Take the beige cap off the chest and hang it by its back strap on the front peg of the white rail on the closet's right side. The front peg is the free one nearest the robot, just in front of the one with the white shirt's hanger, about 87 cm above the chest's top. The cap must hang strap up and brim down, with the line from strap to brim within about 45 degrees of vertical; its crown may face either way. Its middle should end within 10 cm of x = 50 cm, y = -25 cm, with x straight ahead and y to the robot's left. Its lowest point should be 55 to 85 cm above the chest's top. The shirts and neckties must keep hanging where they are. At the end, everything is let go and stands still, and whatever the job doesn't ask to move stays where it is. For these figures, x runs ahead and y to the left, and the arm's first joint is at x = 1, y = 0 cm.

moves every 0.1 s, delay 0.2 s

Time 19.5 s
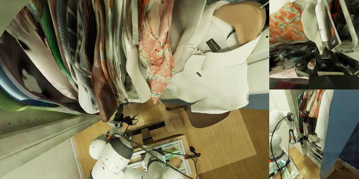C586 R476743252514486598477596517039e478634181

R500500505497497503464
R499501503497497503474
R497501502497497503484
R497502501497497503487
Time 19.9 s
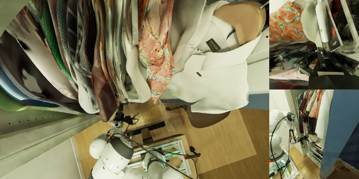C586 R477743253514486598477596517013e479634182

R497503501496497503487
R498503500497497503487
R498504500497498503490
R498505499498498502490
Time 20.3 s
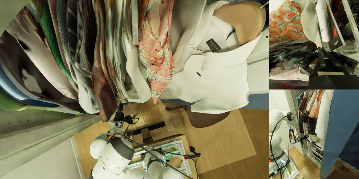C586 R477742253513487598476596516013e479632182

R498505499
R498506499
R498506499
R498506499
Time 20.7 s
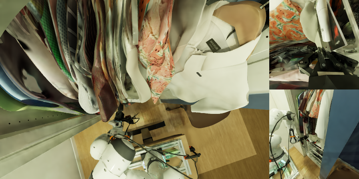C586 R477742253512488599475596515013e480631182

R498505499
R499505499
R499504499
R499504499
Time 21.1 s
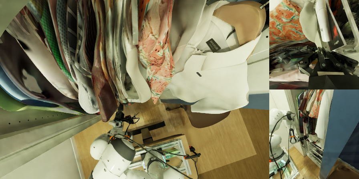C586 R477742253512489599474596514013e480631182

R499503500
R499503500
R499502500
R499502500
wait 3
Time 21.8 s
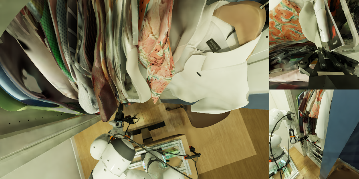C586 R476743253511489599474596513014e480631182

hold
hold
hold
hold
hold
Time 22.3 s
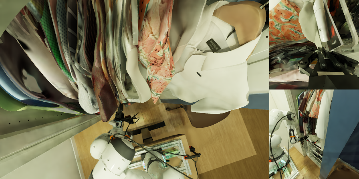C586 R476744253511489599474596513014e480632182

hold
R502495497500498500490
R504492494500496500490
R507490490500492500490
R509487487500489500490
R511485484500488501490
R511484483500487501490
R511483483501487501490
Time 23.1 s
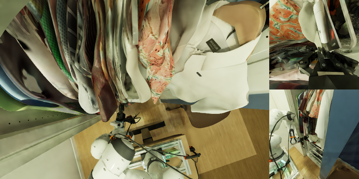C586 R478744251503490599473596511014e480631181

R511484483501487501490
R509486487500491500514
R507488490499496500508
R505492493496503499521
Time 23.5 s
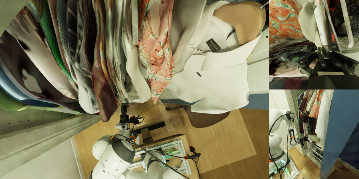C586 R480744248493490599471595508014e480631181

R505490496495508498514
R505487498496514498511
R507485500497519498500
R505485495505522496500
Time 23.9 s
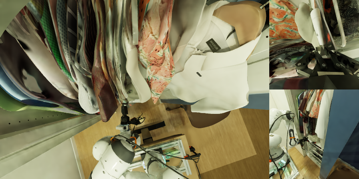C586 R480747246495496600470595502035e480630180

R504485490512522495500
R506486492512517494500
R504487492515516492500
R503486494517515491500
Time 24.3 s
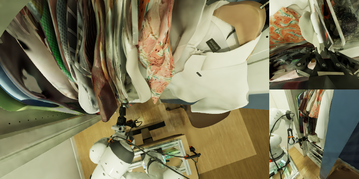C586 R479747244512494599469594509035e478631179

R501484494518515491500
R501484495514512492500
R500484496513512492500
R501482497514513492500
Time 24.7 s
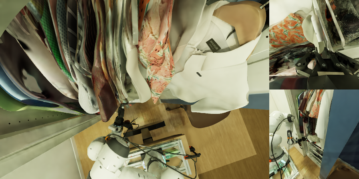C586 R478748242521484596471593522035e474640179

R500481498515514491500
R498482497515514491500
R500482496512512492500
R502482495509510492500
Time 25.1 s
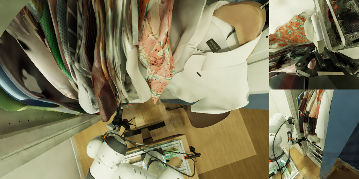C586 R476749243529474592475591533035e472648179

R505480495507508493500
R506479496506507493500
R506478496505506493500
R506478496505506493500
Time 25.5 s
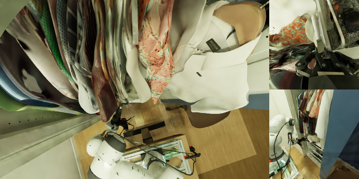C586 R475749243531471591477590537035e470652178

R505481496504505494500
R502487497502503496500
R501492498
R500495499
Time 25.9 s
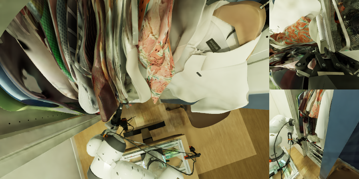C586 R477745242533466588484590541035e470652178

R500496500
R500497500
R500498500
hold
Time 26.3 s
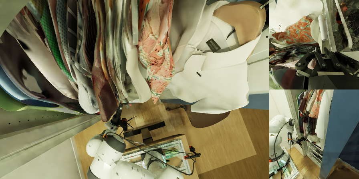C586 R476744242533465588485590542035e470652178

hold
hold
hold
hold
